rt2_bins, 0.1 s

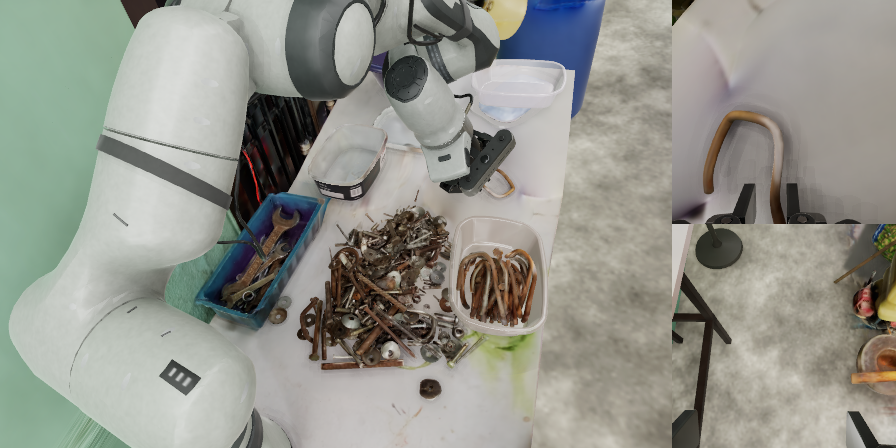R 349 -360 397, 48 -2 -88, 1 -100 3, 88. L 622 69 24, 35 -30 -89, -73 51 -46, 22. Camera -109 5 702, 60 34 -72, 33 -93 -16

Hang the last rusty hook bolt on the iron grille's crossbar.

0 128 128 128 128 128 128 0 127 127 128 131 127 131 192
